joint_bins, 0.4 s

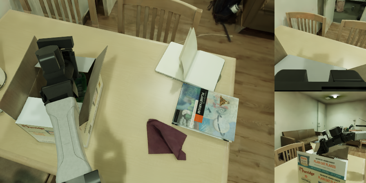R joints 36 127 123 -22 11 6, 523 346 225, 83 37 -42, 40 -92 -2, 8. Camera 145 0 814, 50 14 -85, 27 -96 0

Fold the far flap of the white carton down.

129 127 122 131 130 129 29
